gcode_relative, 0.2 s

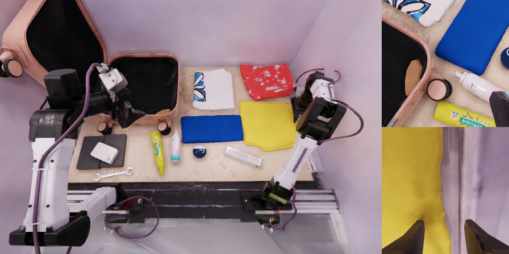R 391 -543 23, 2 -16 -99, -5 -99 15, 33. L 251 187 362, 55 -76 -36, -83 -55 -11, 90. Camera -111 11 858, 48 0 -88, 0 -100 0

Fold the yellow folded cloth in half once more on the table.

T1 G91 G1 X0.0 Y0.0 Z0.0 A0.0 B0.0 C0.0 S27.8
